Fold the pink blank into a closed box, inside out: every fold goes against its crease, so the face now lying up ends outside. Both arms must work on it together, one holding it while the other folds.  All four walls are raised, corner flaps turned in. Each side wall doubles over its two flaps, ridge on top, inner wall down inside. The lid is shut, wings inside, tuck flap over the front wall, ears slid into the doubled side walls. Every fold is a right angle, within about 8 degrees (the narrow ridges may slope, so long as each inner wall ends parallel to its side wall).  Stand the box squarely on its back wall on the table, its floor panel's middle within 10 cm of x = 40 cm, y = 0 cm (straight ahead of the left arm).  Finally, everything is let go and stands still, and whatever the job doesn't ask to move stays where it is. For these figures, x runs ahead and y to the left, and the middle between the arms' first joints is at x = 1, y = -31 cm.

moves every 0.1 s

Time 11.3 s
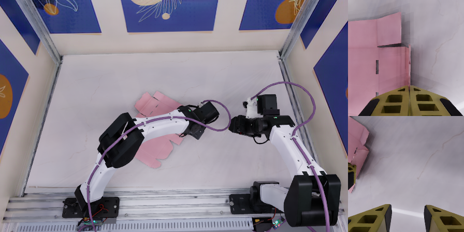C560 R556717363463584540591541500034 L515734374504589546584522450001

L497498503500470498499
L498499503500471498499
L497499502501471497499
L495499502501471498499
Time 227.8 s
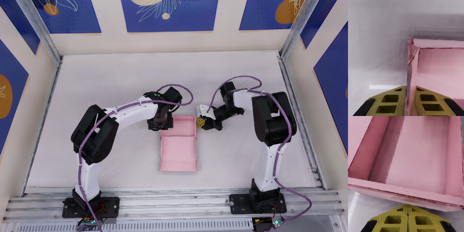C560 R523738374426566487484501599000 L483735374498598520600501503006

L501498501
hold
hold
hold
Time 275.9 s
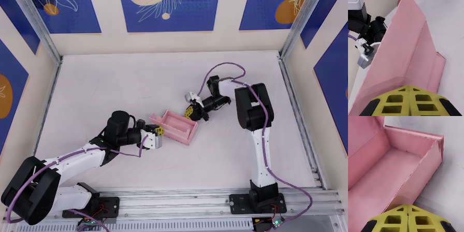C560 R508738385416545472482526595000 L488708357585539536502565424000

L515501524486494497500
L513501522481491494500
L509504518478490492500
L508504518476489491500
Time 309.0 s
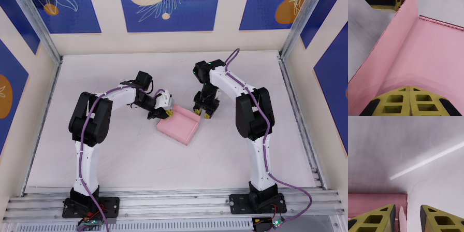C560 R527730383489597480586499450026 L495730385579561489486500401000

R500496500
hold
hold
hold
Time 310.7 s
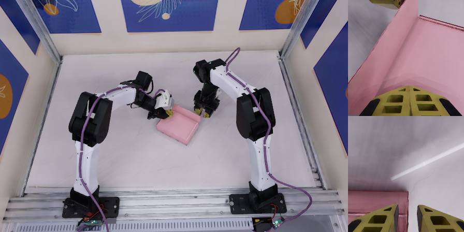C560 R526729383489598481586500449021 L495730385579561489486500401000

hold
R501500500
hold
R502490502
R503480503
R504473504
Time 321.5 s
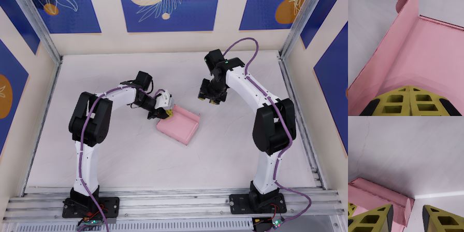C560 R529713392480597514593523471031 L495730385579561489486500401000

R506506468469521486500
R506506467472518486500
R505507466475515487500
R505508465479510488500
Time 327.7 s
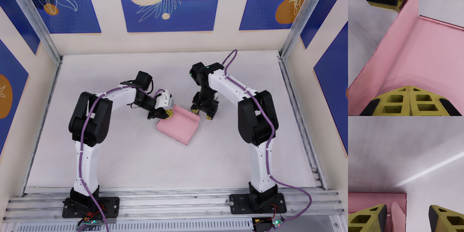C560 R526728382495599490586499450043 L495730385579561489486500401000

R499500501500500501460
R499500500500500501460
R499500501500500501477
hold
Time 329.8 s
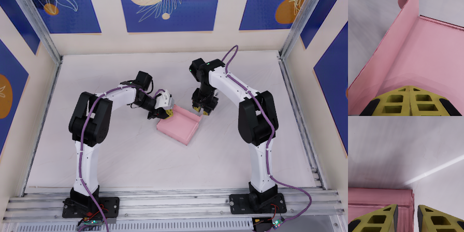C560 R525723385494600494586502450021 L495730385579561489486500401000

R504468495497500499500
R506482490495500498500
R507494488494500497500
R507497490495500497500
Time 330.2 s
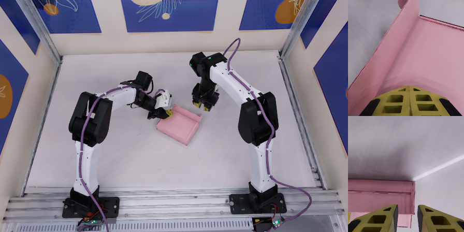C560 R525717385494600493586502450021 L495730385579561489486500401000

R505497493497500498500
R503497496
R502498498
R501498500
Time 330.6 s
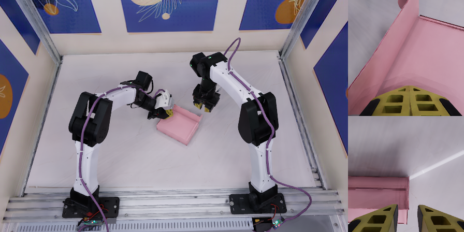C560 R526717383495599491586500450021 L495730385579561489486500401000

hold
hold
hold
hold
R493500496501500500478
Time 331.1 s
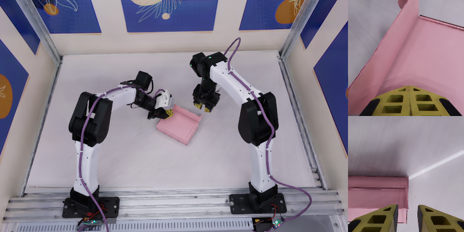C560 R526716383495599491586499450015 L495730385579561489486500401000

R486499491501500499478
R479499486502501499492
R474498483502502499500
R472498481503502498500
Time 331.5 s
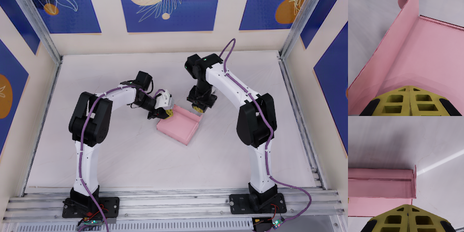C560 R521715380495599491587500450000 L495730385579561489486500401000

R475500482503503498500
R484503488502503498500
R493504494502504498500
R498512499502503498500
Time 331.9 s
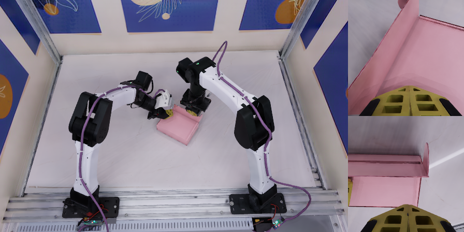C560 R516715376496600491586499449000 L495730385579561489486500401000

R500518500502503498500
R499522501503502498500
R497517504504501499500
R496514507505501500500
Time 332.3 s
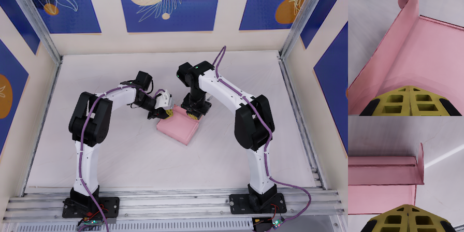C560 R517719375497599489586497448000 L495730385579561489486500401000

R495512507506501500500
R496515506505501500500
R497515505504501500500
R497514506505501500500
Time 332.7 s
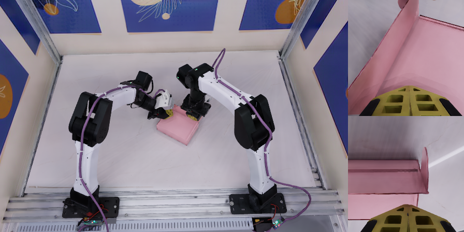C560 R516722375497599490586498448000 L495730385579561489486500401000

R497514505505501500500
R497511505504501500500
R497507505504501500500
R496505506505501500500
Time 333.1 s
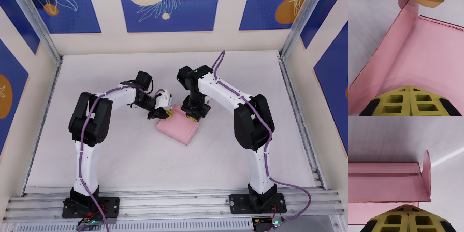C560 R517724375497599490586498448000 L495730385579561489486500401000

R497505505504501500500
R497505505504501499500
R498504504503501499500
R498503502
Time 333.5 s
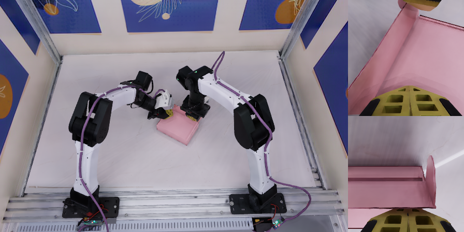C560 R516725376497600493585499447000 L495730385579561489486500401000

R498502500
hold
hold
hold
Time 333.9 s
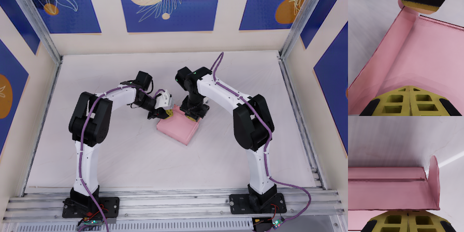C560 R516725376497600493585499447000 L495730385579561489486500401000

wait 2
R503499504
R506498509
R509498515
R511497519
R515502521
R518510518497499498500
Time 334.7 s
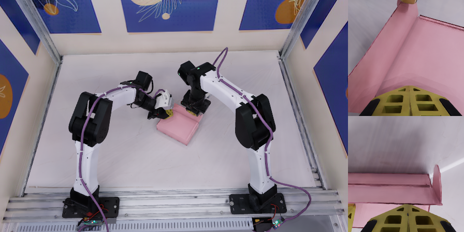C560 R516722381494600498585504447000 L495730385579561489486500401000

R516519513495498497500
R513524510494498497500
R511524508494498497500
R509522505494498497500
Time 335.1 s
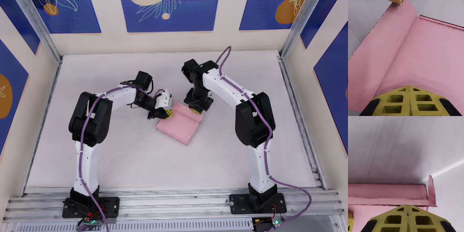C560 R520724384495600497585503447000 L495730385579561489486500401000

R507522504495498498500
R506520505496498498500
R506521506497499498500
R507524506497499498500
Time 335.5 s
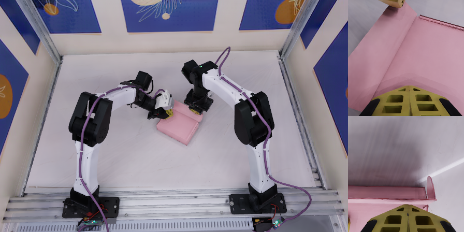C560 R520725385495600497585502447000 L495730385579561489486500401000

R507525506497499498500
R508524505496499498500
R507522504496499498500
R507521503496499498500
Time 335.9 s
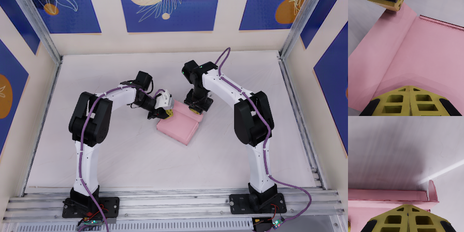C560 R520726386495600498585503448000 L495730385579561489486500401000

R507520502496499498500
R507520502495499498500
R506518501496500498500
R504511500497500499500
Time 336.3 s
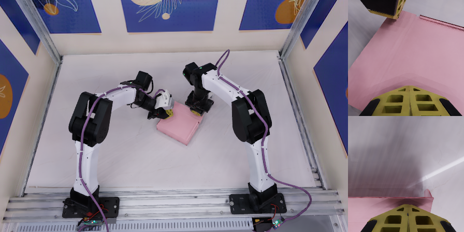C560 R522731386497600494585499448000 L495730385579561489486500401000

R500502500
R499498500
R499498500
hold
R499498500
R499498500
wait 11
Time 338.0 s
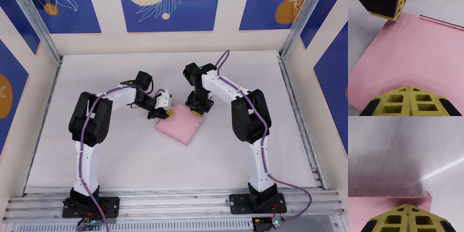C560 R522732386497600494585499448000 L495730385579561489486500401000

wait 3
R501502499
R500504499
R500504499
R501503500
R501493493
R502482487
R502482474
R502483461
R502485465
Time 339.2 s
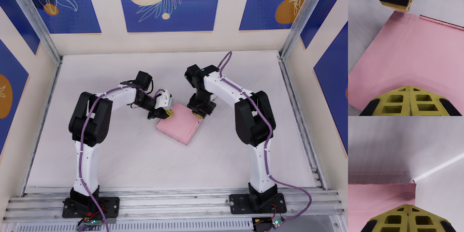C560 R524729380498600492585497448000 L495730385579561489486500401000

R497489468
R495493473
R497496471
R494494482503500502500
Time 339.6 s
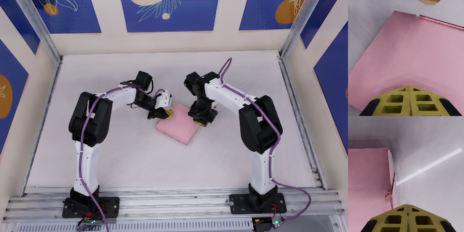C560 R524729371500599490585495448000 L495730385579561489486500401000

R493493488505500503500
R493494489505501503500
R495495486504501502500
R494494487504500502500
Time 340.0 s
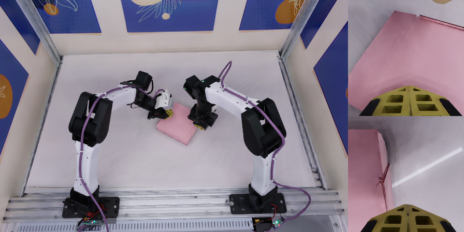C560 R524728367499600491585496448000 L495730385579561489486500401000

R494494489504500502500
R495495490503500502500
R495495489503501502500
R495495490503501502500
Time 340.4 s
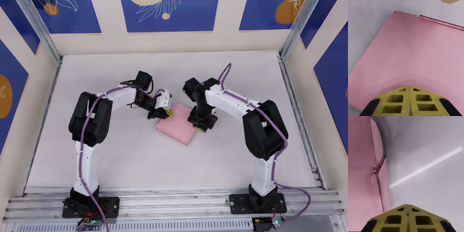C560 R524728365500600491585496448000 L495730385579561489486500401000

R495495492503500502500
R495495495503500503500
R496495497503500503500
R496496497503500502500
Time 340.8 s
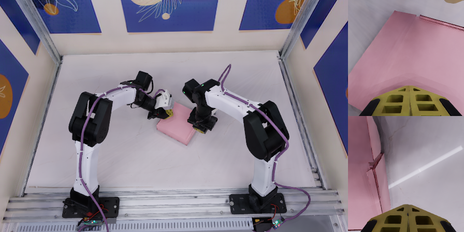C560 R523728364499600491585496448000 L495730385579561489486500401000

R496495497503500502500
R496495497503500502500
R497496498503500502500
R497497499
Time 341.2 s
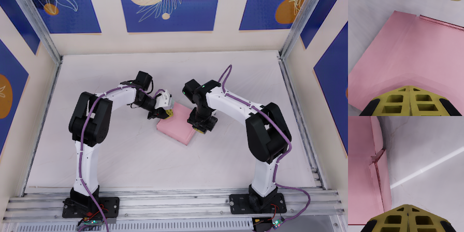C560 R523727363498600493585499448000 L495730385579561489486500401000

hold
hold
hold
hold
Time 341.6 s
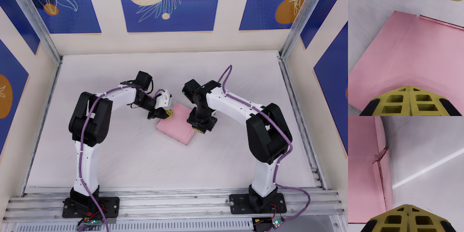C560 R522727363497600494585500447000 L495730385579561489486500401000

hold
R501501507499507500500
R502501514499515500500
R502501521499521500500
R502501527499525500500
